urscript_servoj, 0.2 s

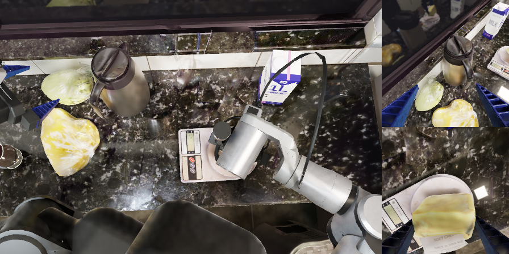R joints -76 -35 70 -105 -62 87 -7, 353 -33 85, 23 1 -97, 5 -100 0, 93. L joints 65 49 70 -129 126 52 137, 246 428 307, 78 -28 -56, -36 -93 -3, 103. Camera 141 8 1063, 21 10 -97, 43 -90 0
servoj([-1.3351, -0.6163, 1.2193, -1.8336, -1.0809, 1.5203, -0.1145]) # right
rq_move(25) # right
servoj([1.1359, 0.8613, 1.2280, -2.2557, 2.1908, 0.9013, 2.3917]) # left
rq_move(0) # left

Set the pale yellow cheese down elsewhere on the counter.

servoj([-1.3040, -0.7218, 1.2042, -1.8581, -1.0951, 1.4853, -0.1855]) # right
rq_move(43) # right
